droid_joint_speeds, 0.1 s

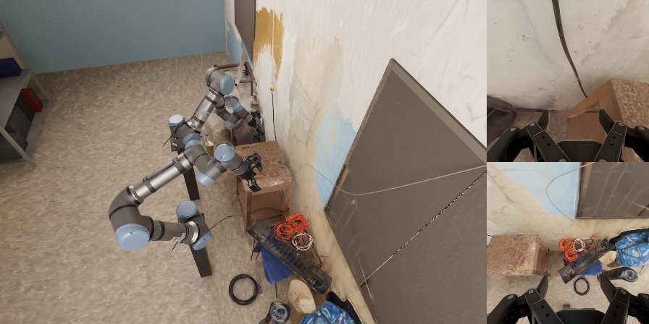R joints -72 -52 -112 -77 82 16, 367 -417 1187, 49 1 -87, 0 -100 -2, 87. L joints -62 -138 -121 20 61 16, 647 410 673, 62 -22 -76, -3 -97 26, 88. Camera 125 -1174 2312, 14 62 -77, 97 -22 0

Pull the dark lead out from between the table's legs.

[0.00, 0.00, 0.00, 0.00, 0.00, 0.00, 0.00, 0.01, -0.23, 0.06, 0.40, -0.16, -0.16, 0.12]
